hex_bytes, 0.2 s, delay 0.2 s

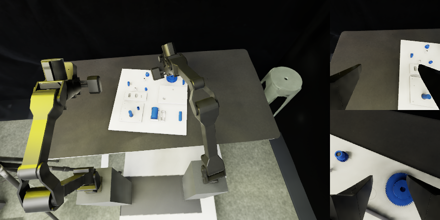R 8 805 657, -17 84 52, 94 -1 33, 50. L -330 600 443, -5 66 75, 100 1 6, 86. Camera 865, 0 88 47, 100 0 0

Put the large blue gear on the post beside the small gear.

7DF8358147F48008136C8800800800800800800000
